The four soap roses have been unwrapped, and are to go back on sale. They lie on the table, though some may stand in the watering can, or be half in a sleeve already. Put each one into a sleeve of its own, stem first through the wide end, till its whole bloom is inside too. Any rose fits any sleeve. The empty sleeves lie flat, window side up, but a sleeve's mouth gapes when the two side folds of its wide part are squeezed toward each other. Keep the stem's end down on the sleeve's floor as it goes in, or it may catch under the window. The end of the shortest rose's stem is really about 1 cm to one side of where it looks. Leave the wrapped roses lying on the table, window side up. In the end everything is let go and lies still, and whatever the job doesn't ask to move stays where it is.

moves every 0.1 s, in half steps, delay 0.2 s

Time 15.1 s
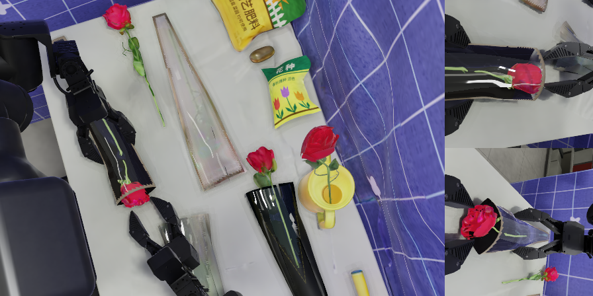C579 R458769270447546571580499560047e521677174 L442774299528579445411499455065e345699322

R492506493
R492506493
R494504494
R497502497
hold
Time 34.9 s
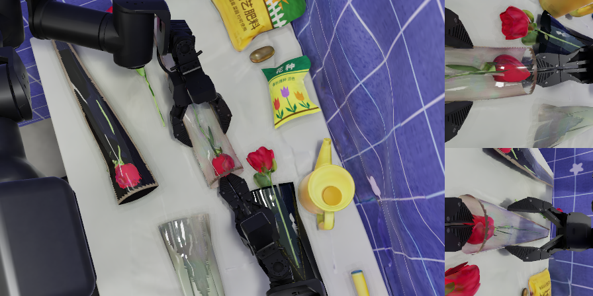C579 R503769288456547577587500549003e522678181 L493771308523579443407500463075e395717356

R494500511
R500498506
R500498506
R501496504
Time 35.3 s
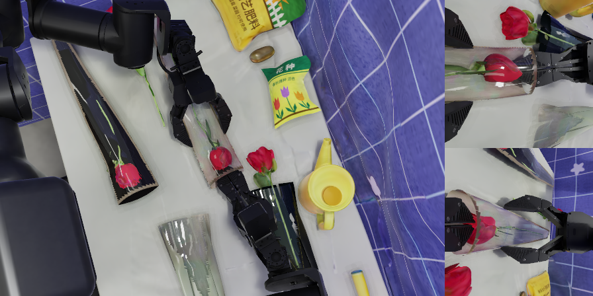C579 R501770291456548576587500550002e522679184 L493771308523579443407500463075e395717356

R501496504
R502496505
R502496505
R501496503
R501496503
R501496503
R501498503502500501505
R501498503502500501505
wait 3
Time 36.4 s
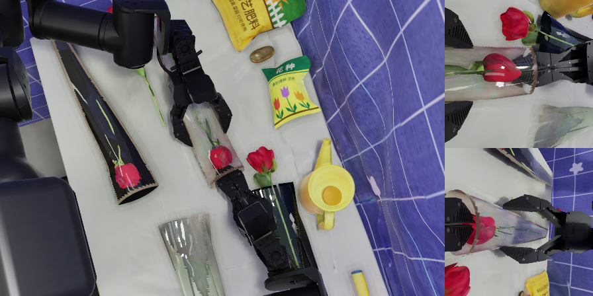C579 R501770292456547576587500550002e522679184 L493771308523579443407500463075e395717356

Re494516476
Re487534453
Re480546444
Re475550444
Re471556445
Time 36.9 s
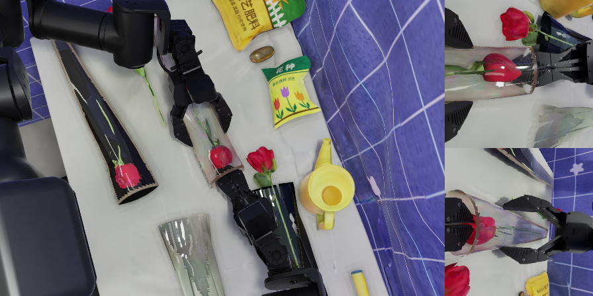C579 R501770292456547576587500550002e520683179 L493771308523579443407500463075e395717356

R504500495e463562442
R506500494e460562447 L499502496
R511500493e456562452 L499502496
R514502490e452564457 L499502496
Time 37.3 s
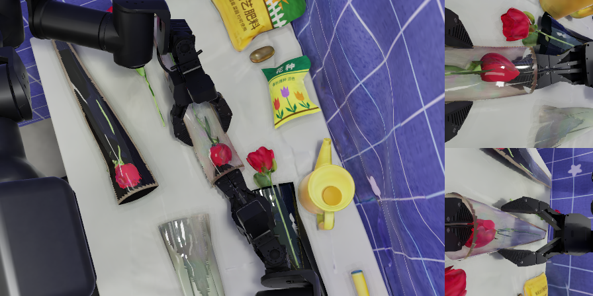C579 R500770292455546576586500551002e516692172 L494771308523579443407501462075e395717357

R514502490e448564462 L499500496
R517502489e446562468 L498500495
R518504485496504499500e444560473 L500500494
R521506484494504498505e442558479 L500500494
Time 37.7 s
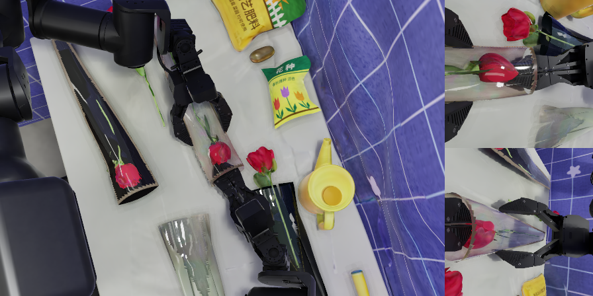C579 R499769293454545576586500551002e507705166 L493771309523579443407500463076e395717357

R521508482494506498505e440558483 L499500496
R524510481494506498505e438556488 L499500496
R525512477494506498505e437552492 L500500494
R529518472492508497505e436550496 L499500496
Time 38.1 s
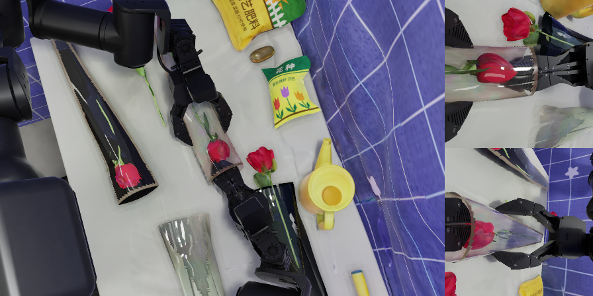C579 R498768295453544576585500552002e498716165 L493771309523579443407500463076e395717357

R532528469490508498500e429552502
R523520477494506500500e424556515
R519516481496506501500e422556523
R512514485495506502500e421554531
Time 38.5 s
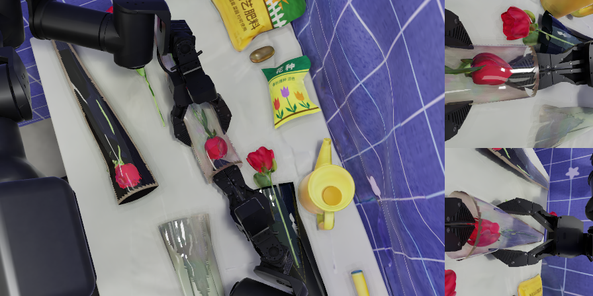C579 R499768294454545576585499552002e488724167 L493771308523579443407500463074e395717356

R509514486495504502500e420550539
R507512486e420546546
R507512486497504503500e420542550
R507512488497504503500
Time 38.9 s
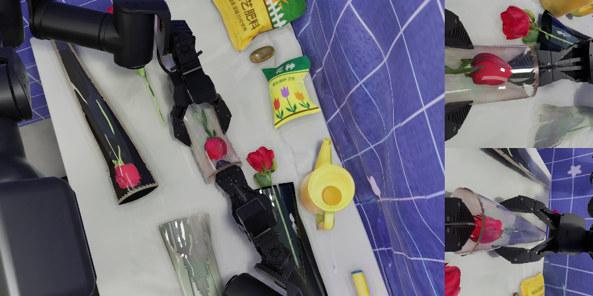C579 R500768293455546576586498552002e478731172 L493771308523579443407500463074e395717356

R504510489
R504510489
R500506494
hold
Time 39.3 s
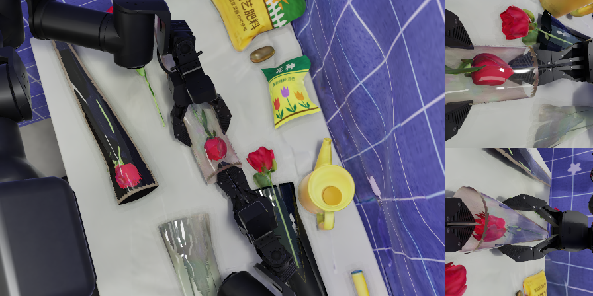C579 R501769292456546577587500550003e471735176 L493771308523579443407500463073e395717356

hold
R506500483 L500500500500500500535
R513498471 L500500500500500500535
R523492453499502497500 L500484500500500500529
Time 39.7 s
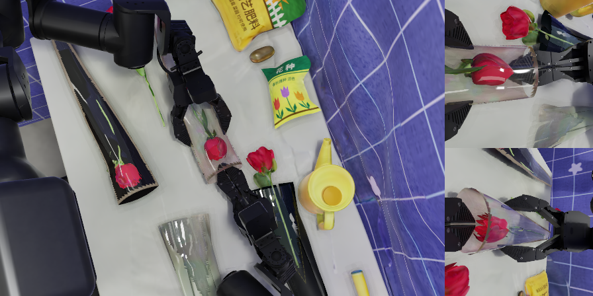C579 R501770291456547577587500550003e469736177 L493771308523579443407500463076e395717356

R528488440497504497500 L500470500500500500513
R529472438489510494500 L502458501
R527458444484514492500 L501454503
R519456460488512491500 L503460503
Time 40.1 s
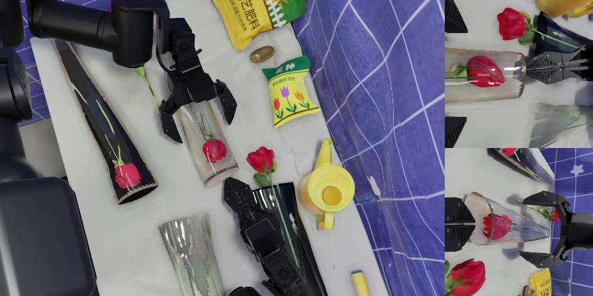C579 R506768282458549576588500548003e469735171 L493767308523579442407499463108e396716357

R513466471490510492500 L503468503
R505482485495506496500e504492482 L501484503
R504492495 L501494503
hold
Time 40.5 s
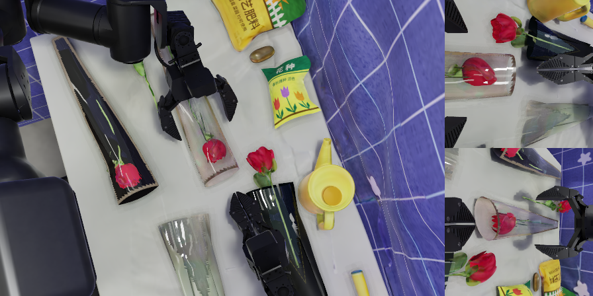C579 R509761275466557575591500541003e469733164 L493760308523579442407500463108e396715358

hold
hold
hold
R500498500498500499540 L515488499496504501460
R500498500498500499540 L529478496492510499460
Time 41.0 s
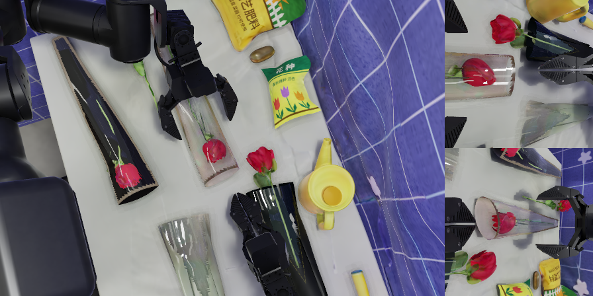C579 R509760274467557575592500540003e469732163 L493760308523579443407500463108e397715358

R527500489494498498540 L554472496484514496462
R556504474491498497540 L568470495480516497477
R590502452484502492540 L581480493478512496493
R602500435481508489540 L585488488478510496500
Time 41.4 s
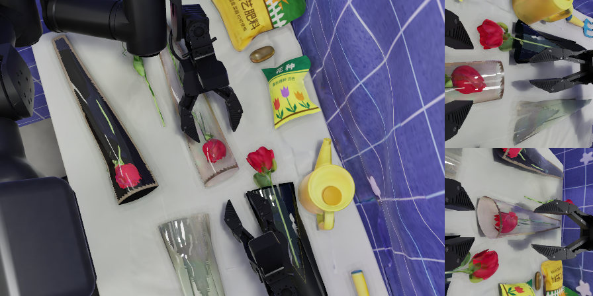C579 R512761273466559573591501541045e472731163 L500755307518573435404498471071e405717358

R596506428475510487540 L576508485481506495500
R576516430472506488532 L567520486482504491500
R552518449478504490520 L543528486488502493500e538510482
R539518463481504493509 L529528489491502497500e527504491
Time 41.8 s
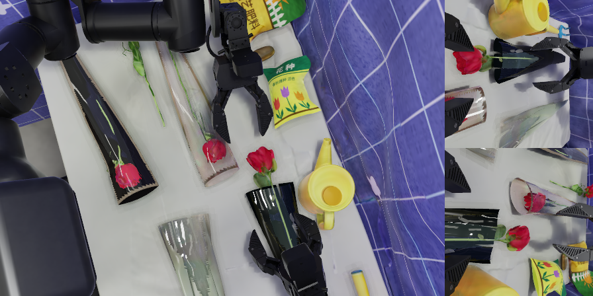C579 R530762260474572565593500538093e481726160 L515754304516562423403498478067e421722353

R518512481491502497500e519482490 L514518497
R506502494e512488491 L505508498
hold
hold
